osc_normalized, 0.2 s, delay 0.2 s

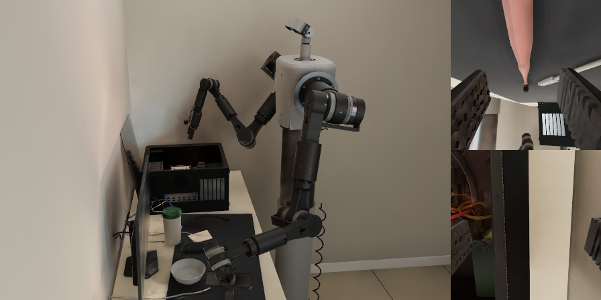R 479 -425 271, 30 1 -95, 2 -100 -1, 80. L 368 549 38, -15 -71 -69, 98 -20 -1, 45. Camera 513 1776 982, -9 -93 -34, -99 10 0

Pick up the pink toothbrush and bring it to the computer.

[0.000, 0.000, 0.000, 0.000, 0.000, 0.000, -1.00, 0.001, 0.008, -0.009, 0.000, 0.001, 0.007, 0.23]
